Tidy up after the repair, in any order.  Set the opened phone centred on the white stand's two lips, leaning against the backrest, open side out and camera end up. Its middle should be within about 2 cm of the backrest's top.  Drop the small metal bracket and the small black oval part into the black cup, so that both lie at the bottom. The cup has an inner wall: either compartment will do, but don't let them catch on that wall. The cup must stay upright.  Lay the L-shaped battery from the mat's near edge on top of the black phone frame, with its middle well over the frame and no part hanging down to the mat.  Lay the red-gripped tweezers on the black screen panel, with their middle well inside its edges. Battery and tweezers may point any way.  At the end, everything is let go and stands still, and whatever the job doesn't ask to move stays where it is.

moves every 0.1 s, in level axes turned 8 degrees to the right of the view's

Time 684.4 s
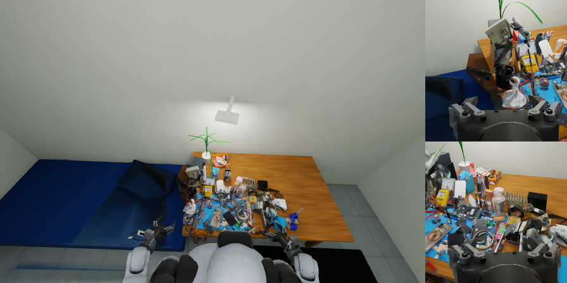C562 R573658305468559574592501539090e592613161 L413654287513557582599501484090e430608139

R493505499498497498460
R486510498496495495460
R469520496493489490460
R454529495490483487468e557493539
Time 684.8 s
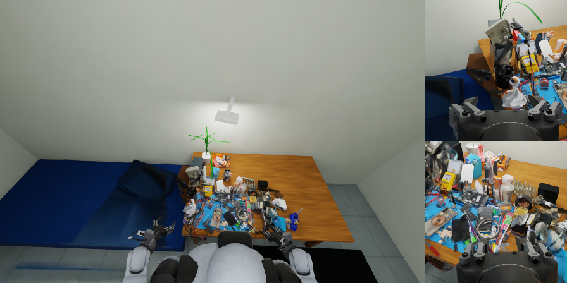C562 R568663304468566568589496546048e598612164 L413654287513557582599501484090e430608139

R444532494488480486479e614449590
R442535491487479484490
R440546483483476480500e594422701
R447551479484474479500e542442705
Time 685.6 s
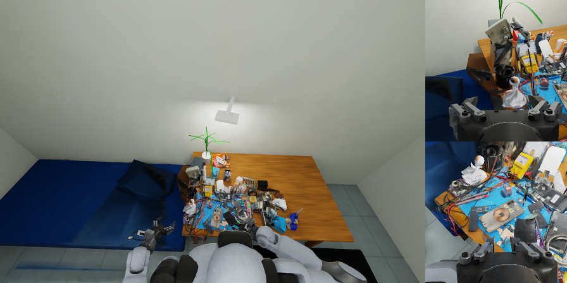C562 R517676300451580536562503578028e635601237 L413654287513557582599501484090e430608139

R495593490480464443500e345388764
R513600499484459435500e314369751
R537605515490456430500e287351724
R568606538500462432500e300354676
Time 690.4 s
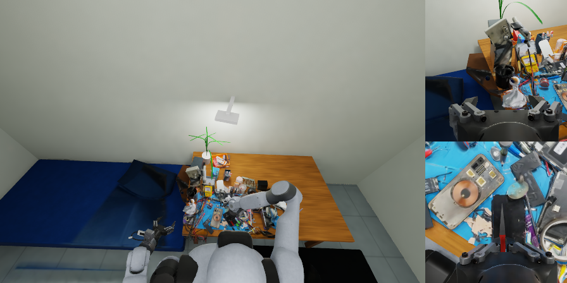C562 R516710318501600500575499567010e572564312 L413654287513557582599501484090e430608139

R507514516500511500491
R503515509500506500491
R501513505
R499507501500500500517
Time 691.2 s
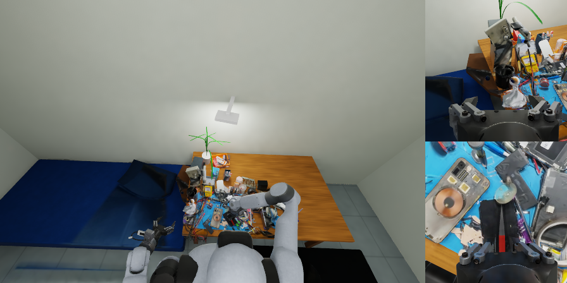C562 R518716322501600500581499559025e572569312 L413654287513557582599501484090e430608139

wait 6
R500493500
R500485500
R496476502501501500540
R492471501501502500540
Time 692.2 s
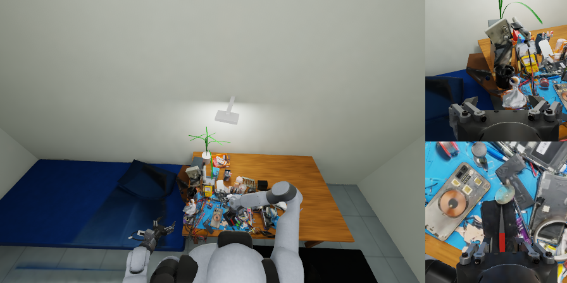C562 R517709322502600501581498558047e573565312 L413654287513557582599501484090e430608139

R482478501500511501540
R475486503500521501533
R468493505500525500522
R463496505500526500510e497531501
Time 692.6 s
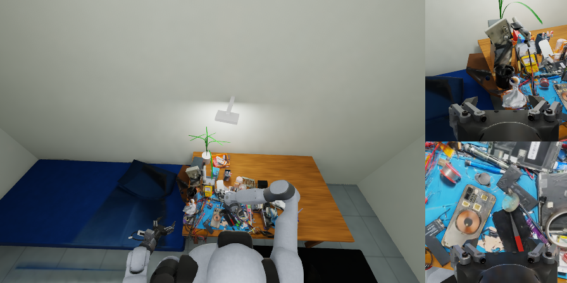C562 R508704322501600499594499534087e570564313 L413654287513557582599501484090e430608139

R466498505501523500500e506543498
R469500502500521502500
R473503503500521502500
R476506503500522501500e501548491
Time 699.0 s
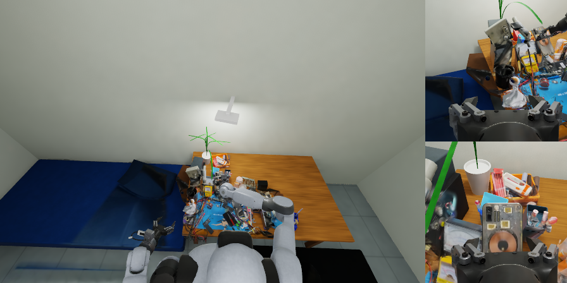C562 R484682388483571568596496528087e577599305 L413654287513557582599501484090e430608139

R500501500500500500505
hold
hold
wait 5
R503494495
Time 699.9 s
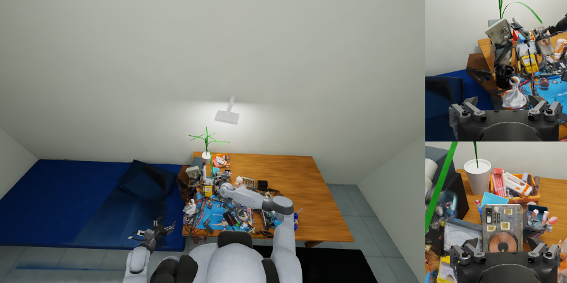C562 R484682388483571568596496528089e578599305 L413654287513557582599501484090e430608139

R505488489
R507477472499499500460
R507469458498497500460
R501478443493491499463
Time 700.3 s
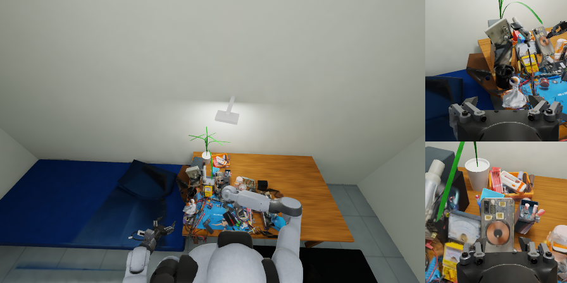C562 R488675375483574565595496530053e587596303 L413654287513557582599501484090e430608139

R496491433489487498483e526501488
R495498432488486497493e521506488
R493502431488486497500
R491509434490486497500
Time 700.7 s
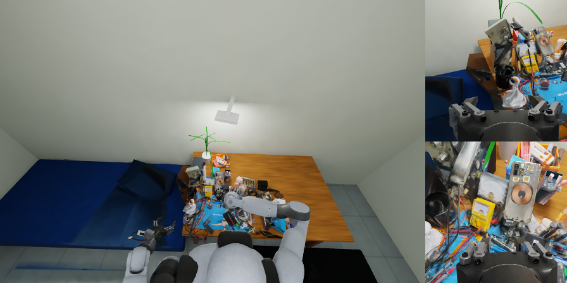C562 R487675347476584548587498549042e594596300 L413654287513557582599501484090e430608139

R490516436491485497500
R488528438493485496500
R486534442495486496500
R483539442495485496500
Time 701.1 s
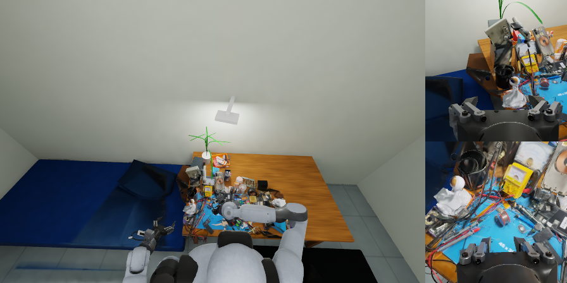C562 R482686323472590534575498566042e592599299 L413654287513557582599501484090e430608139

R483540445495485496500
R485541451496486496500e476508507
R487542457496487496500e474505508
R492540474498493497500
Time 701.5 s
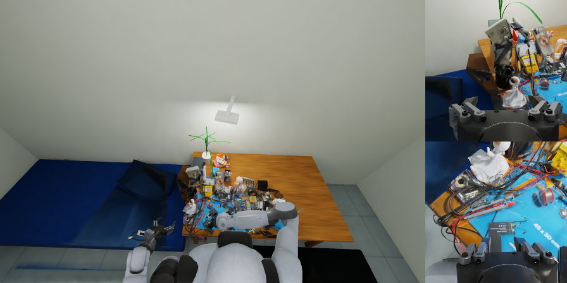C562 R476701305470592524562499579042e584603301 L413654287513557582599501484090e430608139

R495538486
R498528493
R499518496e490500503
R499507500e493495505
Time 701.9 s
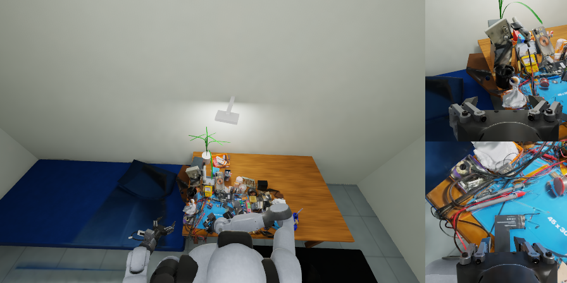C562 R475713301471593523561499579042e579608301 L413654287513557582599501484090e430608139

R500502501
hold
hold
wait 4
R499502500
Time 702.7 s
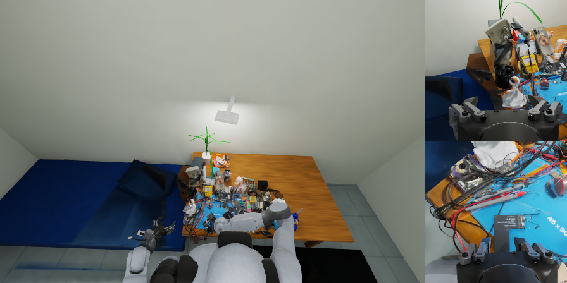C562 R475713302471593523561499579042e578607301 L413654287513557582599501484090e430608139

R497504501
R497504502
R498505502e494495504
R498505502e493494505
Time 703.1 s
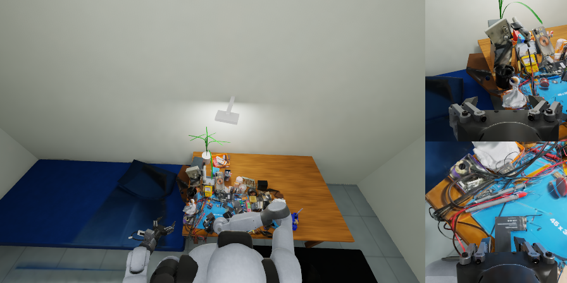C562 R473715302471593523561499579042e576607302 L413654287513557582599501484090e430608139

R498504502
R498504502
R498505502
R498505502
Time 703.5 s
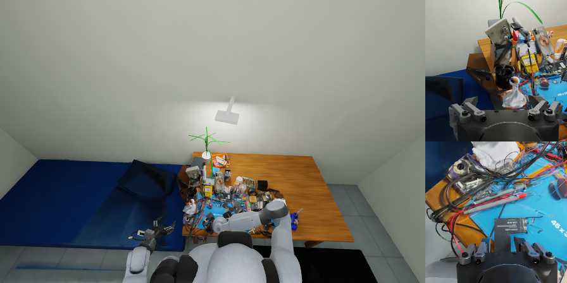C562 R472717303471593523561499579042e574607303 L413654287513557582599501484090e430608139

R499504501
R499503500
R500504499
R500504500
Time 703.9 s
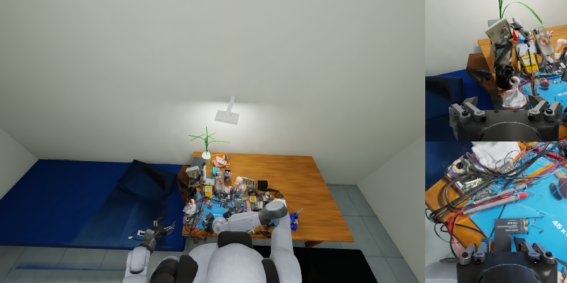C562 R472718303471593523561499579042e573607303 L413654287513557582599501484090e430608139

R500504500e497497502
R500504500e497497502
R500500500
R500500500
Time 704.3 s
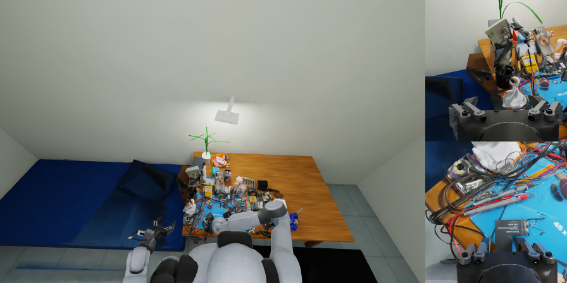C562 R471718303471593523561499579042e572606303 L413654287513557582599501484090e430608139

hold
hold
R501501500500500500460
R501501500500500500460
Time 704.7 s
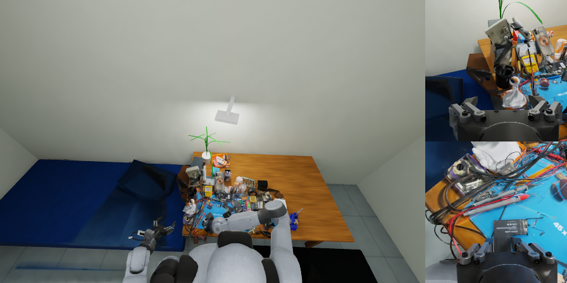C562 R471718303471593523561499579030e572606303 L413654287513557582599501484090e430608139

R500501499500500500470
R500501500500500500470
R501501500500500500470
hold
R501493500
R502484500
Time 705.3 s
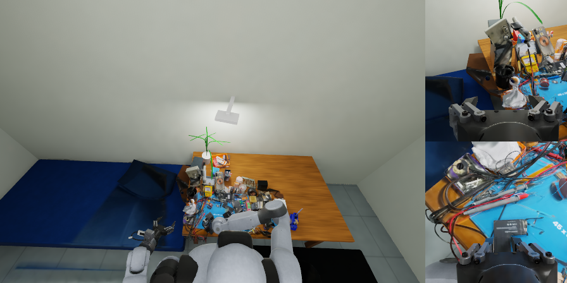C562 R472718303471593523561499579031e573606303 L413654287513557582599501484090e430608139

R512472505500497501490
R521466511500494501490
R539472522501490500490
R550481526500486499490
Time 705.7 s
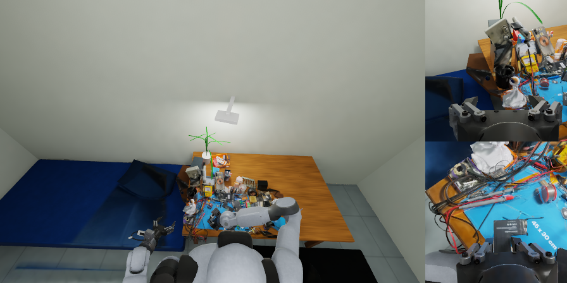C562 R484706309468593518551500586031e586592304 L413654287513557582599501484090e430608139

R560487532500486498490e541447496
R557487534501485499490e533447494
R553491544503484497490
R547495552505483496490
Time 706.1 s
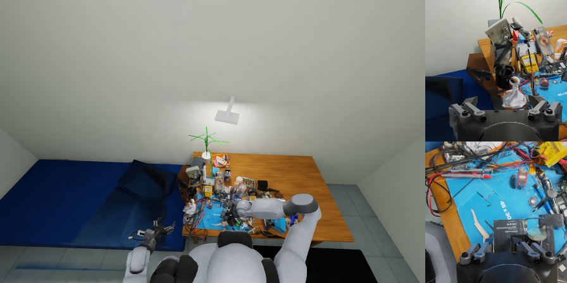C562 R505702323467594511527498596031e597574303 L413654287513557582599501484090e430608139

R532500560512482494490
R523505564517482493490
R509507551513485495490
R507507544510489495490
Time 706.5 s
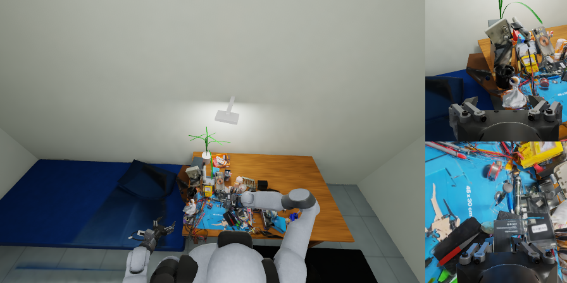C562 R512703344470593521505480598031e593568305 L413654287513557582599501484090e430608139

R503505529507493497490
R501502519505496498490
R501501508502498499490
R499500502
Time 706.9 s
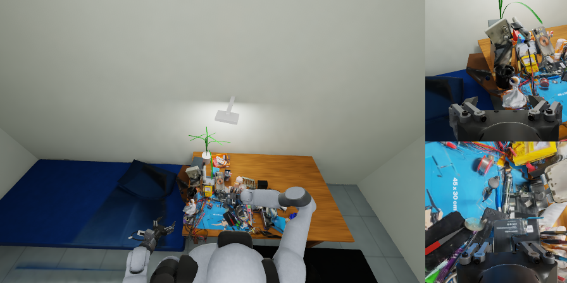C562 R513705352472593525497473596031e589568307 L413654287513557582599501484090e430608139

hold
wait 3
R494503505
R489506509
R480510515
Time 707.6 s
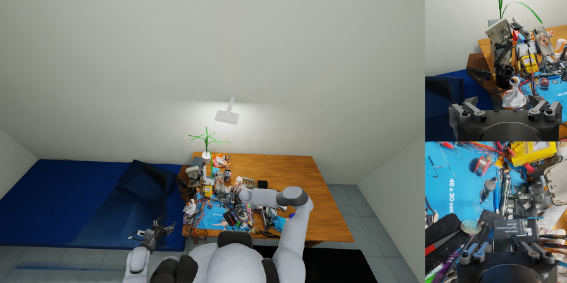C562 R510707355472593525496473596031e586570308 L413654287513557582599501484090e430608139

R475512521501501501490
R478512520
R484511516
R491509511
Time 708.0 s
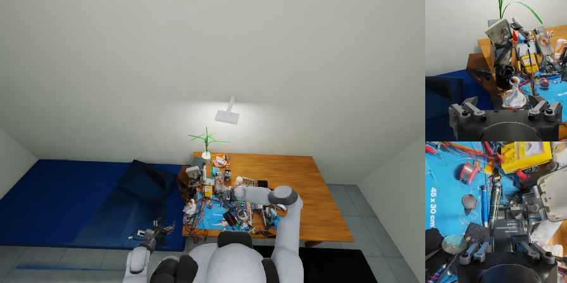C562 R503712361472592526497472596031e577576311 L413654287513557582599501484090e430608139

R493507508
R497504504500501501514
R497501501500501501507
R499500500500501500505
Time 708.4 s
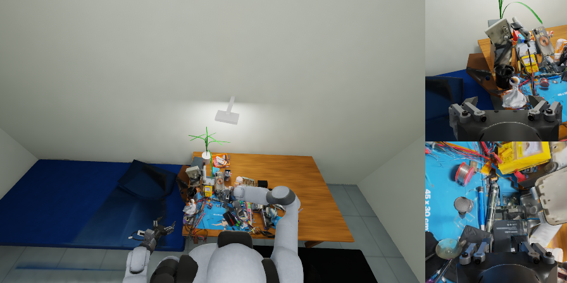C562 R502713363471592526497472596038e576578311 L413654287513557582599501484090e430608139

hold
hold
hold
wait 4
R502492498 L507504503498504501460
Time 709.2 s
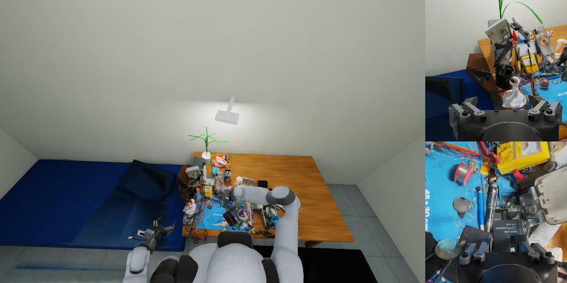C562 R502713362472592526498472596038e577576311 L414655287513557581599501483084e427608140

R504485496 L514507507496507503460
R514469490 L530515515492516505460
R522459483 L544521521489523507471e416495543
R533458475 L551524526487527509483e401491567
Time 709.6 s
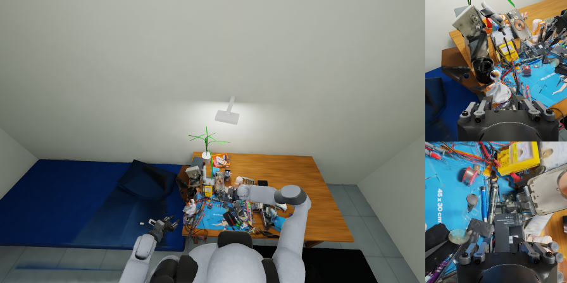C562 R509700358471592527498472596038e587567308 L427662293527569567591505459035e404606154

R539462469 L553527525486528510493
R544466466e553472470 L552526527487528510500
R544467466e552476464 L549531524485528511500e425436650
R546471465498501502540 L541534526485528512500e461444655
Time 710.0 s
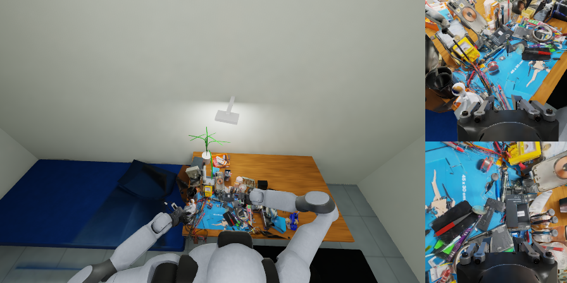C562 R527685346471592527499472596043e607556295 L450670303540580545571503430031e371594194

R527484479498501501540 L525527520488520511500e478450623
R528486479499502501540 L523536528484527517500e493437655
R541482472497505504522 L522545538486532520500e509442665
R554483467495509506510 L523553548488538524500e526446674
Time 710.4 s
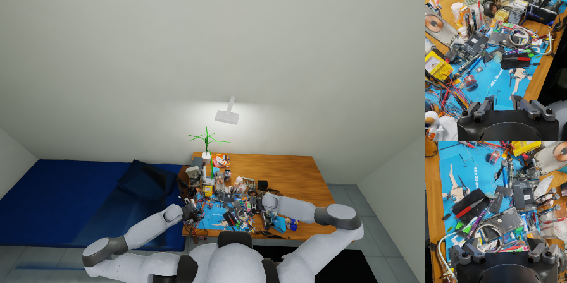C562 R543678335469592525506476597088e623553277 L467675307550581530557496418031e371593223

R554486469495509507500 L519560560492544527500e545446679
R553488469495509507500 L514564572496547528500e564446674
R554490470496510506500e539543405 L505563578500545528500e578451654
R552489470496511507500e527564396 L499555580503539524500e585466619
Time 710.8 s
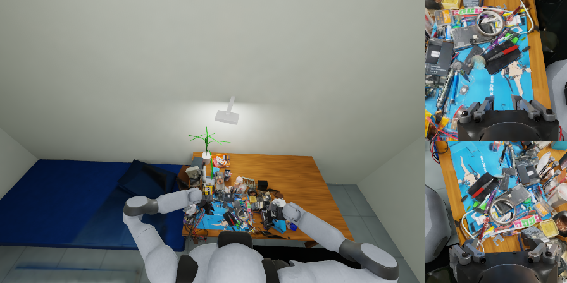C562 R566674322464591522520484597089e640563243 L482695325540592501507498400031e388587269

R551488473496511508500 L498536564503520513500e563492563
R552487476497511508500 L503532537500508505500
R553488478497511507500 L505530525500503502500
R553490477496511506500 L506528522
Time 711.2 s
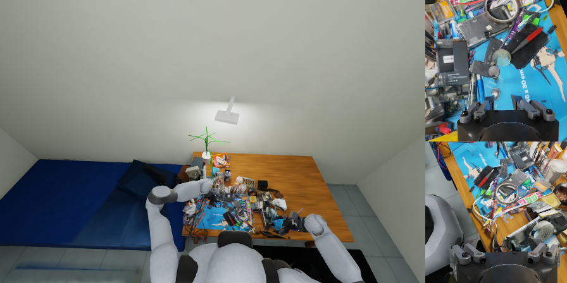C562 R587669309457588522535494593089e640583210 L485707342533594498493500400031e408588286

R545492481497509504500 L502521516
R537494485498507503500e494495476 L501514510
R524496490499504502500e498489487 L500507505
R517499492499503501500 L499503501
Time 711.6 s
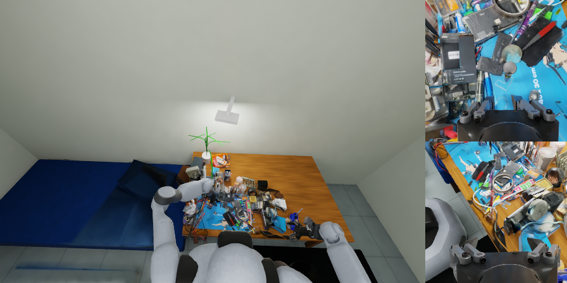C562 R600667304456587523543498590089e637583200 L485712345533594498494500400031e413591288

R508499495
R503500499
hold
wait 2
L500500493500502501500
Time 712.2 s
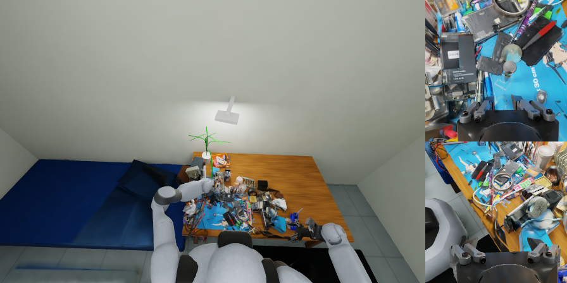C562 R601667303455586523544499590089e637583199 L485712345532595498493500400031e412591288

L499500487500504501500
L497500475500507502500
L494500467501509503500
L496501466500509503500
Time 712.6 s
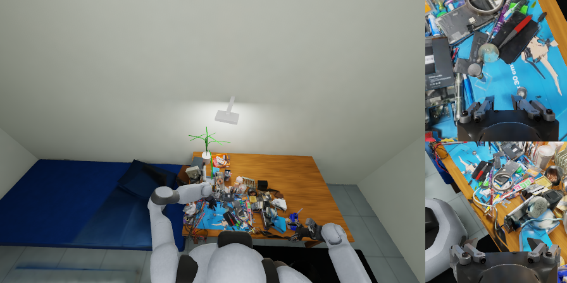C562 R601667303455586523544499590089e637583199 L484713334529596495482500402031e409589286

L497501469500508502500
L497500481501505501500e490501493
L497501489500503501500e492503494
L500500494
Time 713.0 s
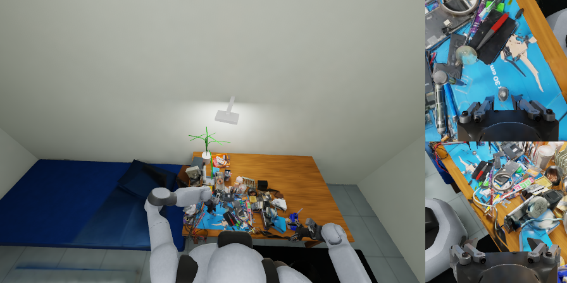C562 R601667303455586523544499590089e637583199 L482714327526596493475500403031e406589284

L501499498
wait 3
L500502501
L500505501500501500500
L501505501
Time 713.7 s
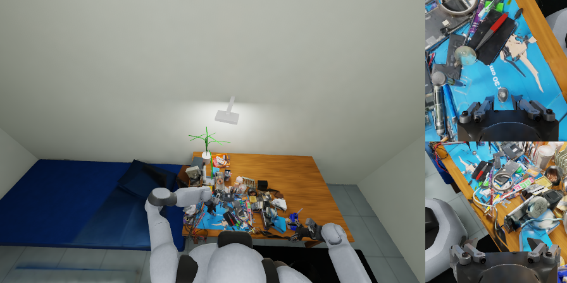C562 R601667303455586523544499590089e637583199 L483715327526596493475500403031e406590284

L502506500
L502507499500502500500
L501506499
L500504500
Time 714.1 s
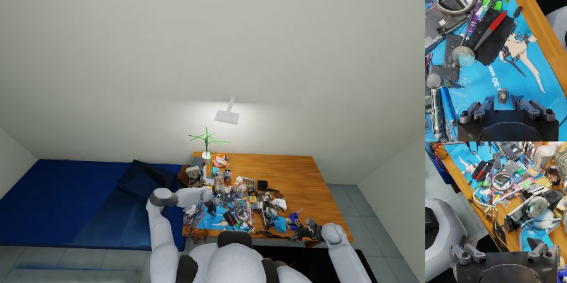C562 R601667303455586523544499590089e637583199 L483716327526596492473499404031e407591285

L500504500
L501504500
L501504500
L501504501
